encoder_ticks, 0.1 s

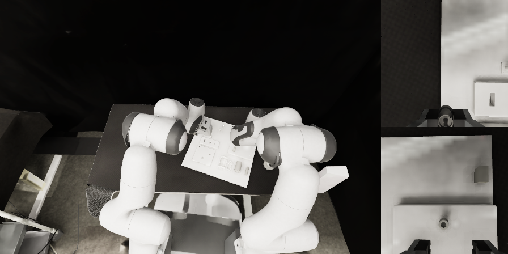R joints 3 24 -1 -133 1 156 62, 520 -234 69, 0 0 -100, -28 -96 0, 40. L joints -12 33 -6 -116 8 148 37, 568 70 65, 0 2 -100, -26 -96 -2, 13. Camera -145 49 1152, 57 4 -82, 7 -100 1
2076,2316,2036,536,2059,3828,2754,40,1912,2421,1982,727,2137,3734,2468,13

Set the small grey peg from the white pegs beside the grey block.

2076,2352,2041,568,2063,3834,2755,40,1960,2391,1976,675,2124,3757,2526,0
